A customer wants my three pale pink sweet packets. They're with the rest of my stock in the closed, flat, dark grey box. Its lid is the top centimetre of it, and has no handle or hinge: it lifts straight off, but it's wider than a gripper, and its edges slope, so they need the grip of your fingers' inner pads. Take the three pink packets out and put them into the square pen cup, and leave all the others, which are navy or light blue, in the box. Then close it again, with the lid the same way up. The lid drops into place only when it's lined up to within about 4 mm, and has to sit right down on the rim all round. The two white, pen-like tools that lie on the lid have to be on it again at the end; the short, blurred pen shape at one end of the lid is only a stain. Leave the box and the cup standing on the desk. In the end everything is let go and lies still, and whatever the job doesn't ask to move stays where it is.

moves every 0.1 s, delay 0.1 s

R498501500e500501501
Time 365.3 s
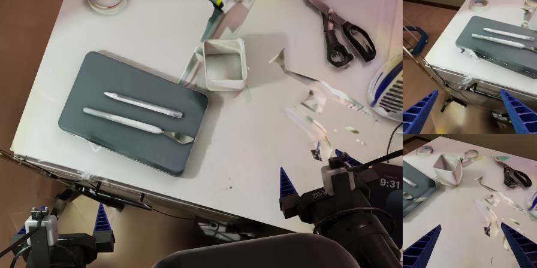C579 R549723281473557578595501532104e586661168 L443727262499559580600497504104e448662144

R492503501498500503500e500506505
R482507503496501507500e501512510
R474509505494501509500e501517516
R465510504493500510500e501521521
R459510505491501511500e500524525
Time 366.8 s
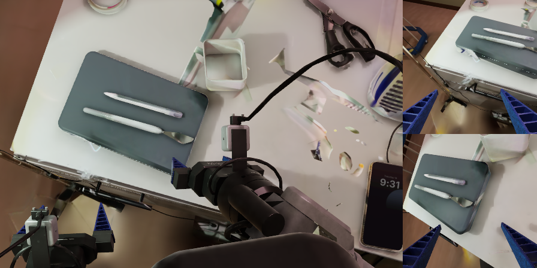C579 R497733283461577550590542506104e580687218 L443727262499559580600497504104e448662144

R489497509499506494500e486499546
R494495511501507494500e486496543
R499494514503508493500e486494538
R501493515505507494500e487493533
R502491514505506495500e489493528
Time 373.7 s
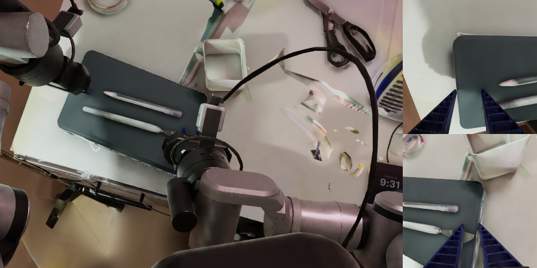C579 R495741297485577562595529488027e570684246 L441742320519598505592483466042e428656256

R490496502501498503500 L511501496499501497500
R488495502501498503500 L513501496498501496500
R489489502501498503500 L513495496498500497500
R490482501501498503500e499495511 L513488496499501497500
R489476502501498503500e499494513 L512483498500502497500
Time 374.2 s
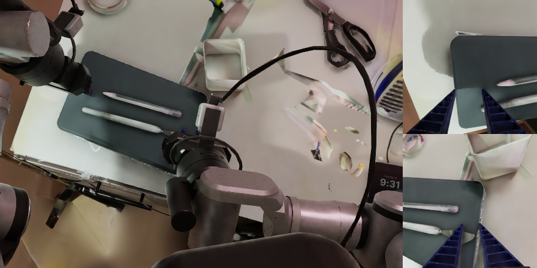C579 R495740297485577562595528488029e570683246 L442740319519598503592483466045e428656256

R488473504502498503500 L511482499
R489481504502498504500 L511489499
R489487504502498504500 L511496499499501497500
R489490504502499504500 L511499498499500497500
R489491504502499503500 L512499499
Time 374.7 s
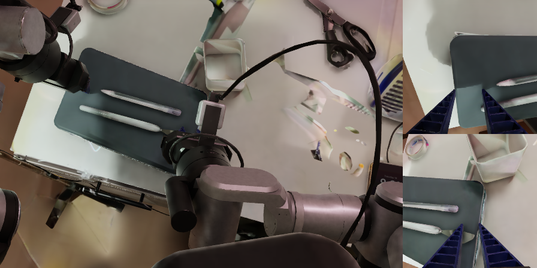C579 R495736297484577561595528488029e570682249 L442736319520598503592483465045e426655255

R489491504502499503500 L511499499
R489490504502498503500 L511499499
R489490504502498503500 L511498499500501497500
R489490504502498504500 L511498499500501497500
R489490504502498504500 L511499499
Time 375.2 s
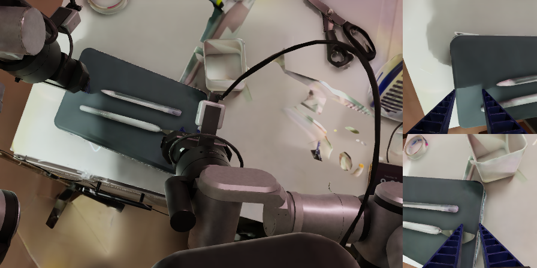C579 R495736297485577561595528488029e570682249 L442736319520598504592483465045e425655255

R489490504502499504500 L511499499
R488490503502499504500 L511499499
R488490503502498503500 L511499499
R488491503502498503500 L511499499
R495491500502499504500 L518499495
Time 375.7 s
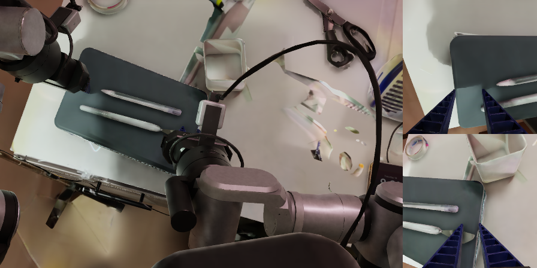C579 R495736297485577562595528488029e571682249 L442736319520598504592483465045e425656255

R502490497502499504500 L524498492
R512490491502498503500 L535498485499502497500
R520490487502498503500 L542498481499502498500
R527491484502498504500 L550499479499503498500
R531491484502499504500 L554499479500503497500
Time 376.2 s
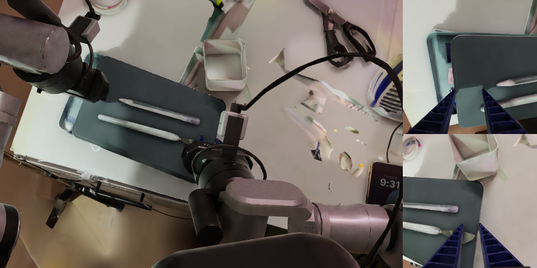C579 R506735292485577562595528488029e581681245 L453735313520598503593483467045e425660251

R532491484501498504500 L555499478500502497500
R532491485501498504500 L554498478500502497500
R533491486502499503500 L555498479500503497500
R532491486502498503500 L555498479499502498500
R532492486502498504500 L555498479499502498500e516504504
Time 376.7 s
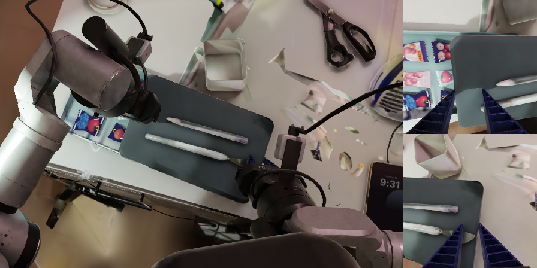C579 R529735282485577562595528488029e604671236 L476735304520598504593482466045e430667248

R532491486502498504500 L555498479500503497500e516502505
R532492485501498503500 L555497479500503497500
R532492486501498503500 L555497480500502497500
R531492486502498503500 L555496480500502497500
R532492487502498503500 L554496479500502497500e523497508
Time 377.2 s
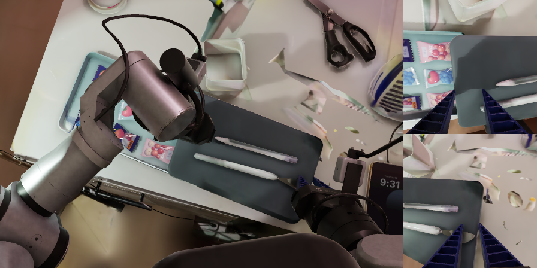C579 R552735273484577562595529488029e622652227 L499736294520598504592482466045e440669250

R523502490501498503500 L547505481500502497500e519495508
R516512494501498502500 L539514485500503498500
R502518500502498503500 L525521490499502498500
R493520505502498502500 L516522494499501497500
R486515506502498503500 L511518495499500497500
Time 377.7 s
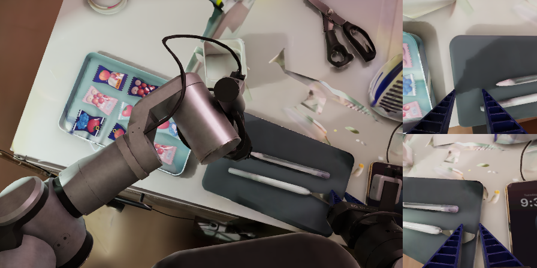C579 R566744267485577562595529487029e627641222 L513744289520598504592483465045e448669251

R487508507502498503500 L512512495499501497500e502497503
R491502505502498502500 L507506497e498493506
R494499503501498502500 L502502500500500499500
R497499500500499501500 L498501500
R501499498 L495500500500500501500
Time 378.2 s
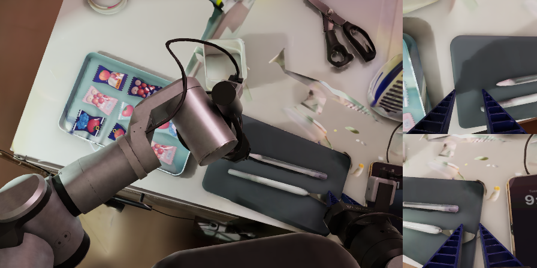C579 R566747267485577562595528488029e626645221 L513748289521598504592482466044e447668252

R501489497 L495492499
R502479499 L497483499e492489508
R499474501 L499478501e491487510
R499474501 L498478501501500501500
R499484502 L499487500
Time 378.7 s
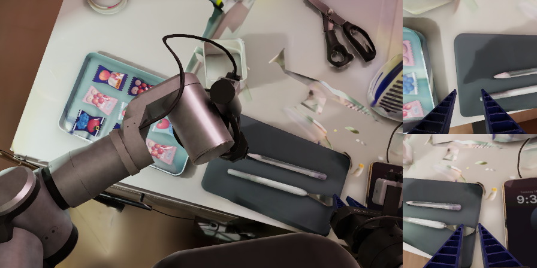C579 R568739265484577561595529489027e628639222 L511740288519598503593483466043e444666254

R498493503 L501495501
R498497503
R499497503
R499497503
R498497504
R498498503
R499499502
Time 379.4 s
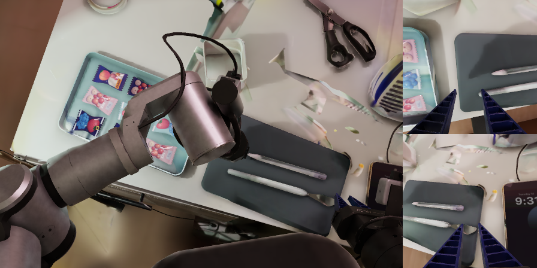C579 R567738266484577562595529489027e628636222 L512739288519598504593483466043e444665255

hold
hold
R493497504501497498516 L492496497502499500500
R486495507501493498516 L483492494504498500500
R472493511500487498509 L468489486507496501500
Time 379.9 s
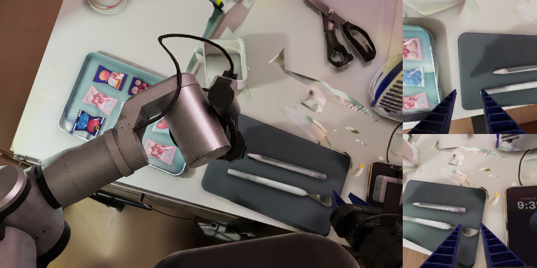C579 R565736268482577562596527494042e628638225 L508737288519598507593484468043e437665252

R464491515500481496500 L458487481509495501500
R454488519502478497500 L450490475512494501500
R451489519502476496500 L446493473514493501500
R448491518501475496500 L444498468514493501500
R449493518501476496500 L444501470515492501500
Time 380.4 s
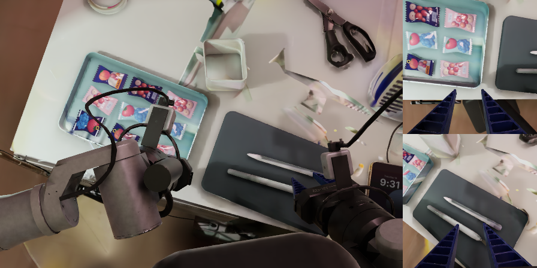C579 R542732276465579551592518534043e622643238 L479732279513593534598494480043e411663234

R449496517502476495500 L444503468515492501500
R450498515502475495500 L444503468515491501500
R449500514502476495500 L448504468512492500500
R449502514502476495500 L452505469511493500500
R449504512502475495500 L464504477508494501500e488479456
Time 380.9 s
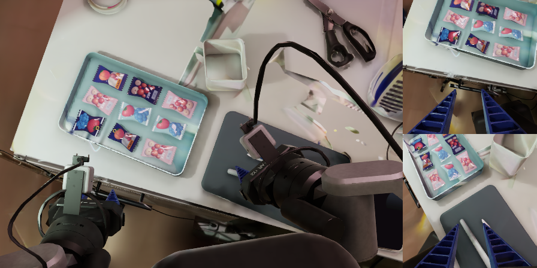C579 R515731282453582533568509573043e607649260 L450732267504578562600499495043e392654205

R449506513502476495500 L476505481504496501500
R449508512502476494500 L488502493502498500500
R450510512502476494500 L496503496
R454511512502478495500
R458511512502480495500
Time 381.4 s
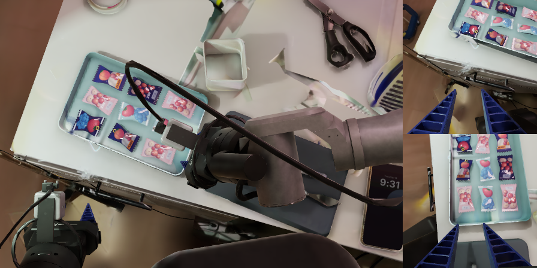C579 R491735286450585515533503595043e585649277 L444733263501577564600500499043e389649195

R470509509502486496500
R480507508501492498500
R492505504500496499500
R498502503
R501502500
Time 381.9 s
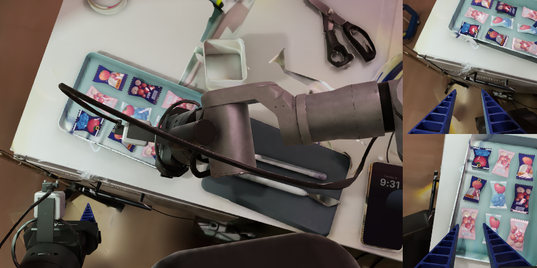C579 R479738290451587506513500599043e569647282 L444733263501577564600500499043e389649195

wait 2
R500508498
R500515496499501499500
R500520496
R500520498
R501517499
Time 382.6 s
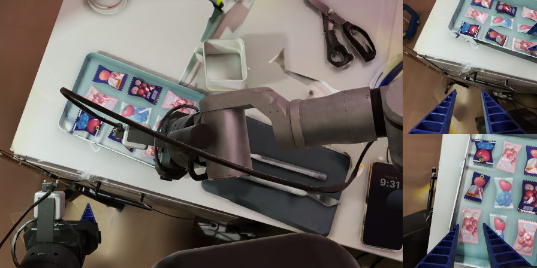C579 R479745289452588506514501599043e567650281 L444733263501577564600500499043e389649195

R501513499
R500508500
R501506499
R500504499500500500485
R501503499500500499485
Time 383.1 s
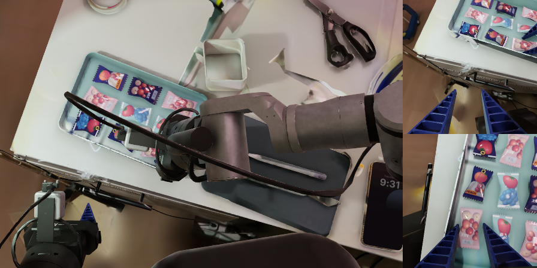C579 R478748289452587506514501599040e567652280 L444733263501577564600500499043e389649195

R503494499499500499491
R503484499
R501463503
R501448503500500499500
R510445516501498495500
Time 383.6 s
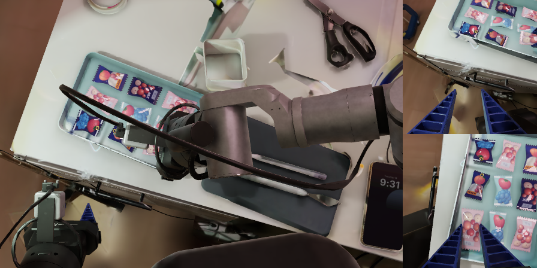C579 R480738289454588505515502599030e568647282 L444733263501577564600500499043e389649195

R519447526500495491500
R530464543501495486500
R536481552501495483500
R541494555500495481500
R540497555500495481500
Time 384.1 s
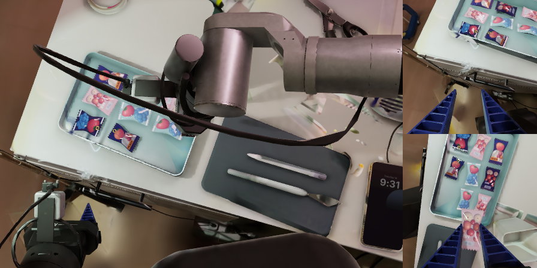C579 R497721309479598500502500600030e565630286 L444733263501577564600500499043e389649195

R538499551500496482500
R536500546500496483500
R527500533500498488500
R519500524500500492500
R509500511500500496500
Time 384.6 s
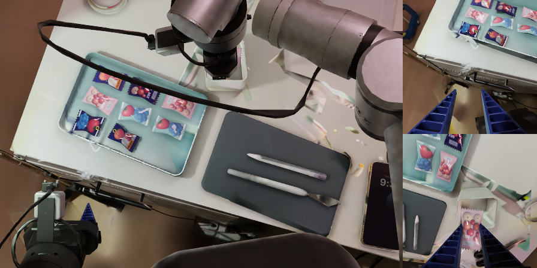C579 R512720328504600500494501600029e552630286 L444733263501577564600500499043e389649195

R502500503
hold
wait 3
R498506500
R495512500499499500500
R496524499
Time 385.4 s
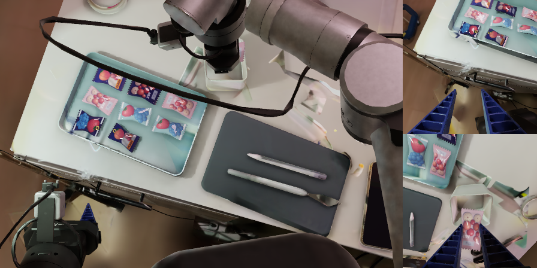C579 R512723330506600499493501600029e547633285 L444733263501577564600500499043e389649195

R499532500
R501532499
R502528500
R502521500
R501516500
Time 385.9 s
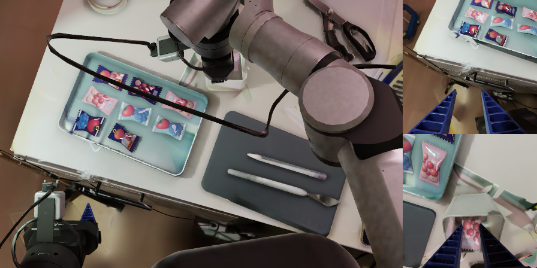C579 R511736330506600499493502600029e540641281 L444733263501577564600500499043e389649195

R500508501500500500509
R501502500500501500509e502501501
R501490500500501500505e516492509
R500481500
R498463501501499501500
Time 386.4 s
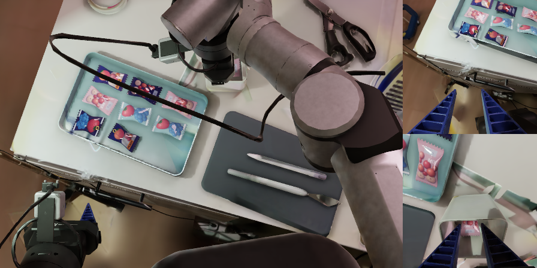C579 R512736330506600499495502600037e539641281 L444733263501577564600500499043e389649195

R496450499e530469516
R473462494502504510506
R449482488504510519506
R442500483504511522500
R442509483504512523500
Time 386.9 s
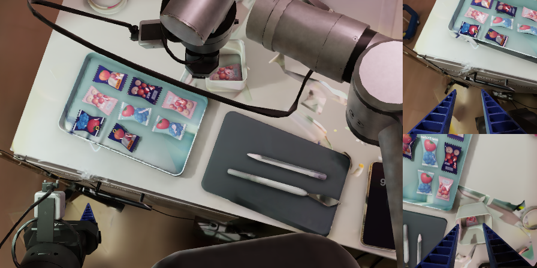C579 R498721327488599504506496600042e552633286 L444733263501577564600500499043e389649195

R443517482504512523500
R443520483504512522500
R443523481504512522500e500536489
R442524480504512522500e495542484
R447523480502511521500
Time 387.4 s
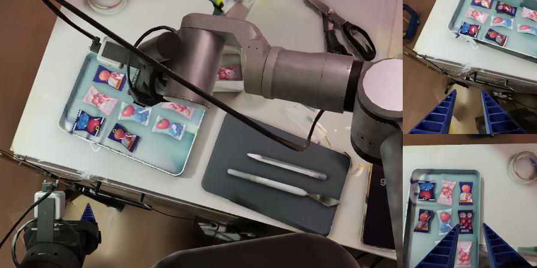C579 R468730321452585522533494594042e555645283 L444733263501577564600500499043e389649195

R450520483503510519500
R466516489502509514500
R477511490500506510500
R491505499500503504500
R497502499
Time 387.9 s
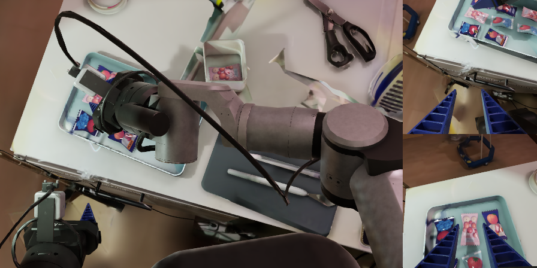C579 R448738315436569534547500588042e550661273 L444733263501577564600500499043e389649195

hold
hold
hold
R499506499500501501500
R499513499
R500519499500501501500
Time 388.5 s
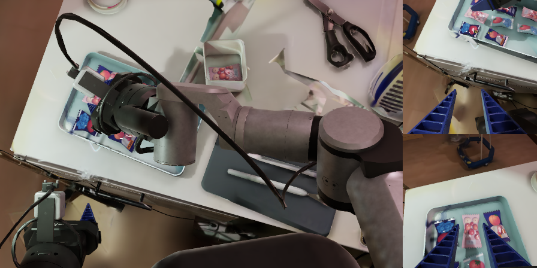C579 R448739315436568534547501588042e548662272 L444733263501577564600500499043e389649195

R501520501
R502518499
R502513500
R501509500
R501507500
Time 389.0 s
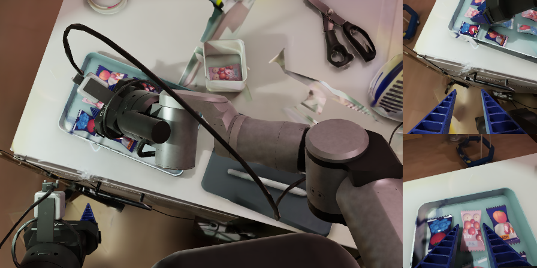C579 R447747315435568535548501588042e545665269 L444733263501577564600500499043e389649195

R501504499500500500485
R501502499500500500485
R501493499500500500492e504494507
R501484499e508490511
R501468501
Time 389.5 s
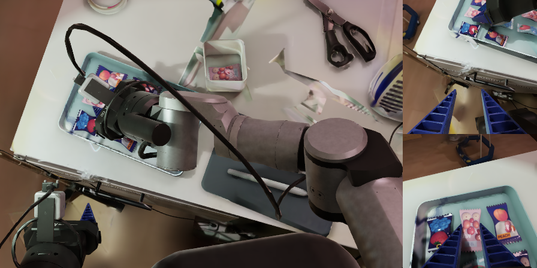C579 R448746314435568535548501587030e546663270 L444733263501577564600500499043e389649195

R501456500
R509447503499496496500
R519446504498494492500
R535458511498491486500
R546474511497488482500
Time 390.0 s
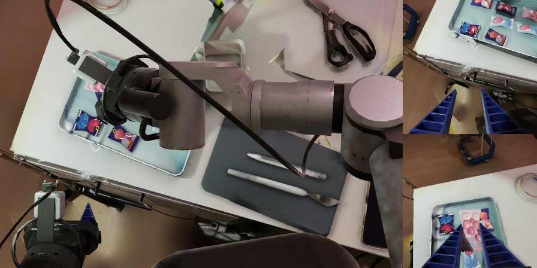C579 R457723316442577526540499592030e555647281 L444733263501577564600500499043e389649195

R552488517497488480500
R552497515496488480500
R554500517497489480500
R555500517497489480500
R554500516496489480500
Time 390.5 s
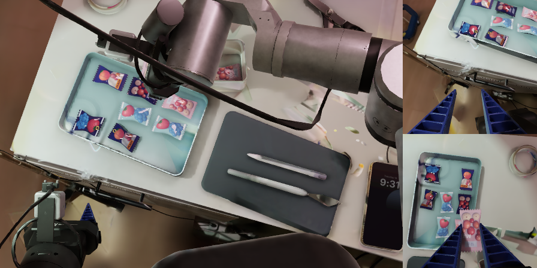C579 R485720322471595509515495599030e556633286 L444733263501577564600500499043e389649195

R554500516496489479500
R548501514496491481500
R544500513497492483500
R533500509498494488500
R522500506498496492500
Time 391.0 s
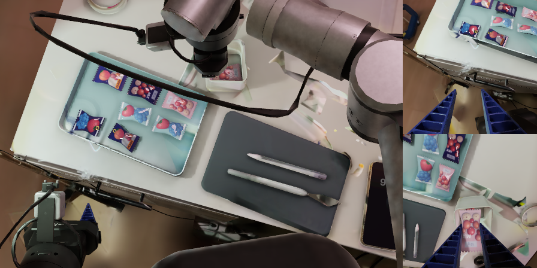C579 R509720329501600501495500600030e550631286 L444733263501577564600500499043e389649195

R511501503499498496500
R503500501
hold
hold
hold
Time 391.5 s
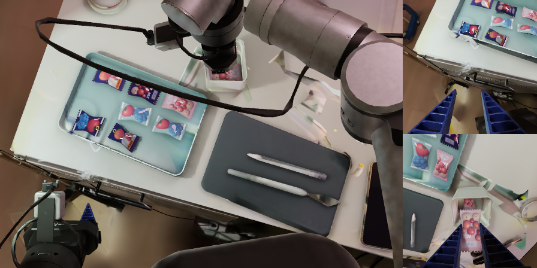C579 R511720329505600500494501600030e548632285 L444733263501577564600500499043e389649195

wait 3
R501506500
R502513500500500499500
R502524499
R501531499
R502530499
R501527499
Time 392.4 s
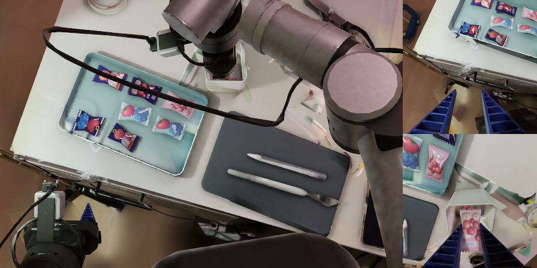C579 R512730330505600500493500600030e545636284 L444733263501577564600500499043e389649195

R501520499
R501516499
R501508500500500499510
R500503499500500500510
R501492500500500500506
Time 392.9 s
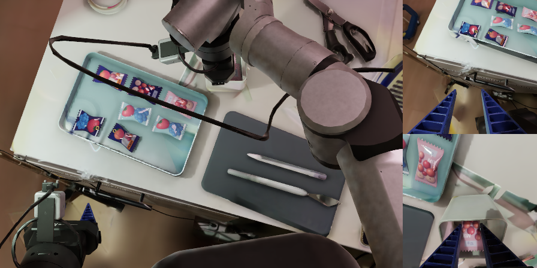C579 R512737330506600500493501600036e541641281 L444733263501577564600500499043e389649195

R501484499
R499468499
R497456499
R479464487501508504500
R463479472503516507500
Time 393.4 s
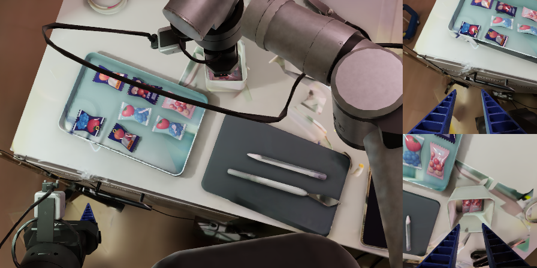C579 R511724329505600500498500600039e547634285 L444733263501577564600500499043e389649195

R455501464503516508500
R455516466504517509500
R467533471502515507500
R479542479501510505500e493530492
R490535488501507503500e496526492
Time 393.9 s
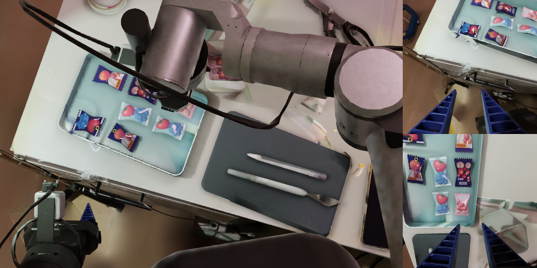C579 R492729315493599508529495596039e548635285 L444733263501577564600500499043e389649195

R493524491500505502500
R496511497
R499504498
hold
hold
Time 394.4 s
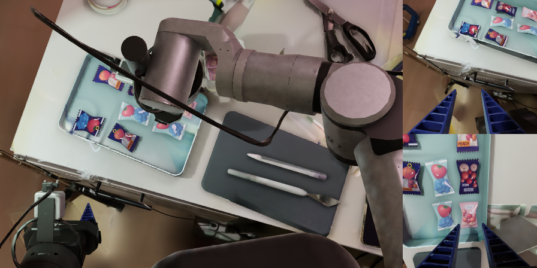C579 R490738312491599509535495594039e546643282 L444733263501577564600500499043e389649195

hold
R499507499500501501500
R498514498500502501500
R500519498
R500520499
R501517500
R501513499
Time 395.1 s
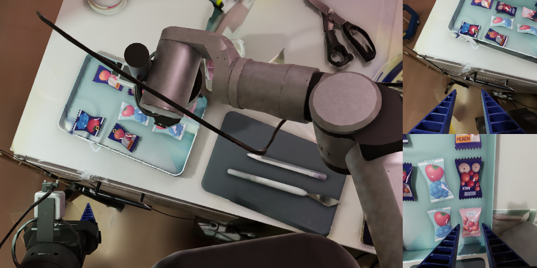C579 R489745312490599509537495593039e544646280 L444733263501577564600500499043e389649195

R501508500
R500506500
R500504500500501500488
R500502499499501500488
R501493499500500500494
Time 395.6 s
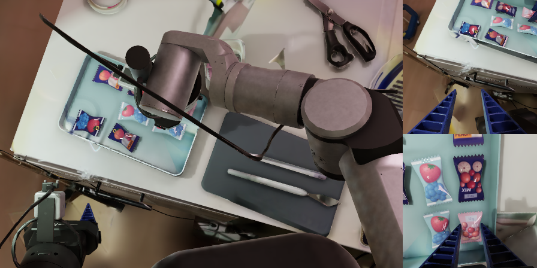C579 R488748312490599509537495593032e543647280 L444733263501577564600500499043e389649195

R502485500
R502468502502504501500
R501457502503508503500
R502456504506513506500
R504460504507518507500
